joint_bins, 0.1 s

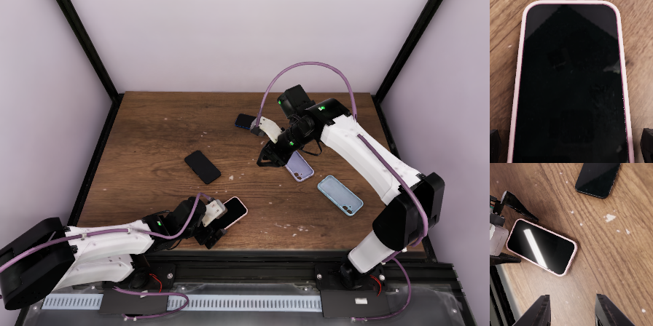R joints 31 93 90 -65 -28 -22, 269 -47 221, 3 57 -82, 86 -44 -27, 26. L joints -54 65 13 3 0 -2, 163 96 19, 41 -51 -75, -78 -62 0, 88. Camera -148 4 845, 54 0 -84, 1 -100 1

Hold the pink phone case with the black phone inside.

128 128 128 128 128 128 75 128 131 125 134 128 128 255
